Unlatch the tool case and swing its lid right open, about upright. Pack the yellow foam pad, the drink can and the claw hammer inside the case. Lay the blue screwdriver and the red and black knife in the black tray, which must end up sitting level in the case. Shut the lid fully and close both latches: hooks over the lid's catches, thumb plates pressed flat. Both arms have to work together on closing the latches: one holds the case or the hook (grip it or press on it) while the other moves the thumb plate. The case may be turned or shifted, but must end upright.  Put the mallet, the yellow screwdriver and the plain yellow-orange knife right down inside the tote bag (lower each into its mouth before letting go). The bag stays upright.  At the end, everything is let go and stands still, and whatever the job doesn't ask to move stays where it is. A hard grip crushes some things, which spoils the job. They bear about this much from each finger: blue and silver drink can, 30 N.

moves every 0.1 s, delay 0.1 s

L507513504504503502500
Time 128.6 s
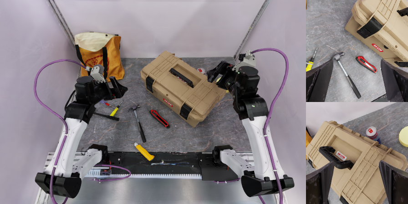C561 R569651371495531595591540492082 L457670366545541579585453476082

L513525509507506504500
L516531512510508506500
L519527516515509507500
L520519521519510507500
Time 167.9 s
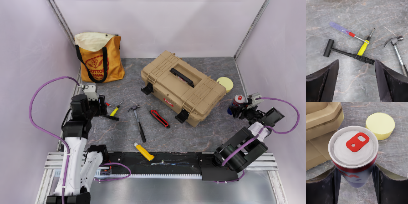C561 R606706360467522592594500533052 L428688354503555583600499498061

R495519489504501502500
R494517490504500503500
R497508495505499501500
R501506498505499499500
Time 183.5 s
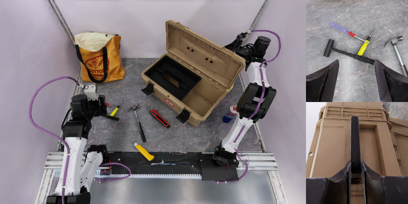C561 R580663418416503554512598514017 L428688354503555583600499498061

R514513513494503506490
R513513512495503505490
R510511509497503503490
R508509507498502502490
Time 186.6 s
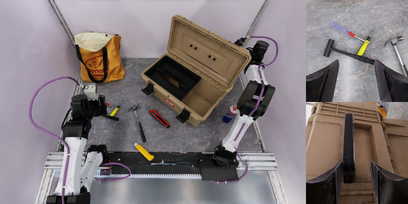C561 R585669422417502555506600506049 L428688354503555583600499498061

R520490497 L491511512491489494500
R527496495503505495500 L487515518488484491500
R529503494504509491500 L484515522487480489500
R528511494505512486500 L482510522489478488500
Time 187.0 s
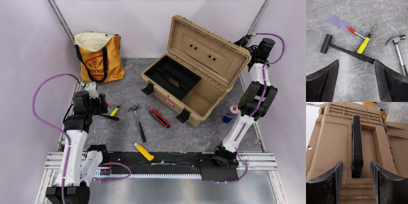C561 R590666421419502558509599509049 L427694357500564576600494505061

R526513493506514482500 L482506522490477488500
R526510492508515478500 L481504523491477488500
R527507490510516475500 L481506523490477488500
R528507488510517473500 L481510522488478488500
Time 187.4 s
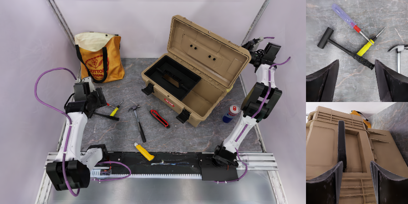C561 R600672420429512569526596509049 L422700365493576564595485528061

R528513487508517473500 L482512520487478488500
R529520487506517473500 L482512521487478488500
R530524488505517473500 L483512520487478488500
R532526485504517473505 L483514520486477488500
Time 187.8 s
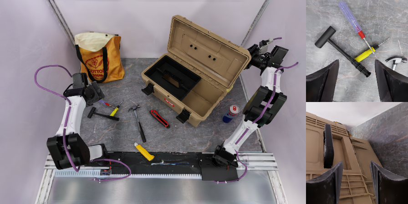C561 R607676417442522579546588510049 L417704371490585552587482546061

R533525483504517473505 L484515520486477488500
R535520479504516471506 L484516519485477488500
R538517475505517470500 L484518518484478488500
R536512469504517470500 L484518517484478488500
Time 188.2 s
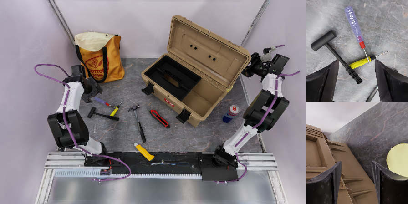C561 R616687410462535586566575499055 L412711380491593536572481567061

R534509463503517471500 L486518516484479488500
R527502472503513476500 L492513508487484490500
R520496470502511477500 L493514507488485490500
R516495467500511477500 L494515506487485490500
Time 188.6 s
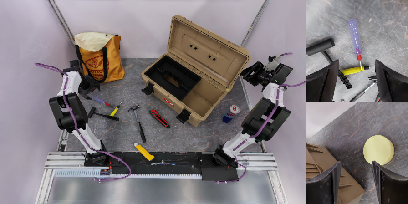C561 R622690400480541589578561489056 L408716386493597524560485578061

R512498467499510481500 L493514507489486491500
R511494462498511481500 L494520504491489493500
R510493459496512482500 L498524498493493495500
R507499458494512484500 L499521498495496497500
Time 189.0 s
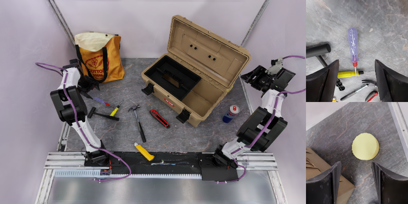C561 R625688391495544590587547482056 L405722390497599516551488585061

R505499454492512485500 L499516499497497498500
R505498453491512485500 L499512497497497498500
R504500450490512486500 L500508495497497498500
R503501447489512487500 L500507494497497498500
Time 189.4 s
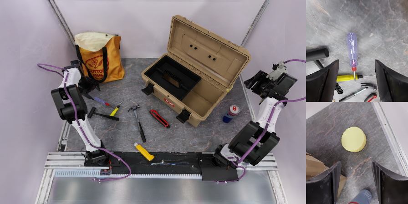C561 R625684378511548587590532471056 L405724392497599516550488586061

R502501446489512488500 L501507493496497498500
R502502446488512489500 L501507493496498498500
R502506460490509492500 L501507492496498498500
R502507461489509494500 L501505493497499498500
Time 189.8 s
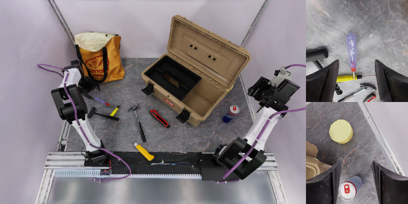C561 R625680364526550582590519460056 L405725392497599516549488586061

R502509463489508495500 L501503494497499499500
R502508461489508495500 L501500496
R501503464491507494500 L501499498
R501503476494505496500
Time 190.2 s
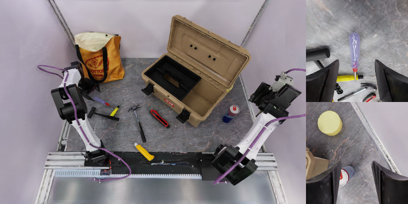C561 R625679354534555576588511453056 L405726390498599513548489587061

R501503481495504497500
R503504484496504498500
R503501483496504497500 L500499502
R503499484497504496500 L500499502
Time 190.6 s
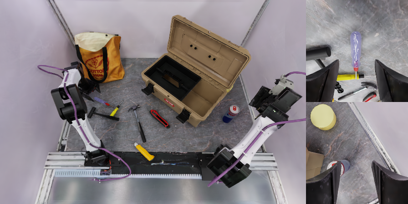C561 R624680349537558573586507450056 L405726389499599512548490587061

R502498486497503496500 L499499502
R503497488498503496500 L500499502
R504497488498503497500 L500499502
R504496489498503497500 L499499502
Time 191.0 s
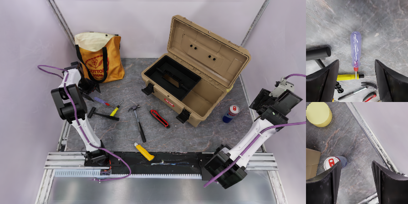C561 R624680345540559570585504448056 L405726389499599512548490587061

R504496492499502497500 L499499502
R503495496500501497500 L499499502
R503495498500501497500 L500499502
R503495499500501497500 L500499502
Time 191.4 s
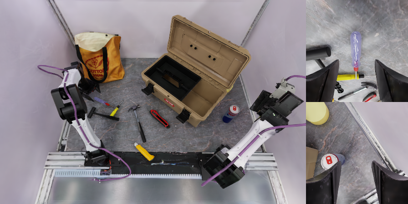C561 R624680343541560569585503447056 L405726389499599512548490587061

R503495499501501497500 L500499502
R504495500501501497500 L499499502
R504495500501501497500 L499499502
R504496500 L499499502
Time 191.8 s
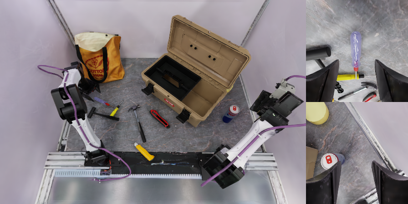C561 R624679342541560569585502447056 L405726389499599512548490587061

R503497501 L500499502
R503497501 L500499502
R502497502
R502497502
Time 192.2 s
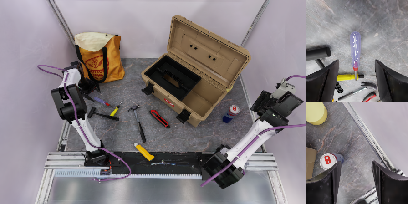C561 R625679342542560568584501446056 L405726390499599512548490587061

R501498502
hold
hold
hold
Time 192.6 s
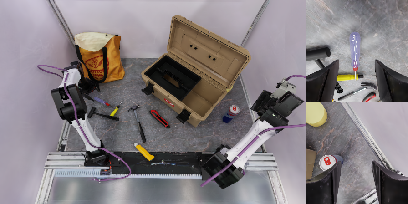C561 R625679342543559569584501446056 L405726390498599513548490587061

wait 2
L500509500
L500516500
L501517499
L502521495499501499500
L503522493
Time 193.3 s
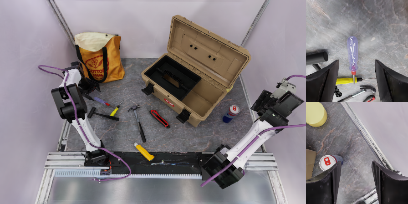C561 R625678342543559569584501446056 L404728392498599515548488587061

L503522492
L504521493
L504516493
L503515493
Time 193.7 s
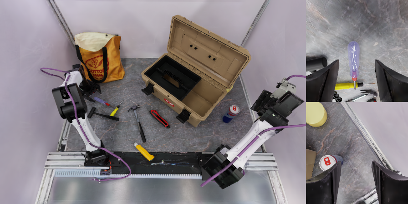C561 R625678342543559569584501446056 L404732391498599515548488587061

L503515493
L503517492
L503518491497501499500
L503515491497501499500
